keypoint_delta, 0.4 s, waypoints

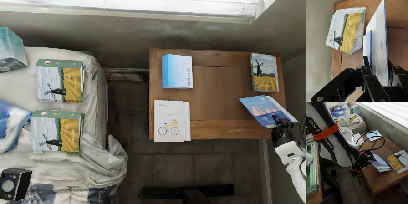R 564 794 59, 11 65 75, 9 75 -66, 26. Camera 876, 8 98 16, 100 -8 0

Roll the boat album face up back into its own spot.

R503514490498474523504525477
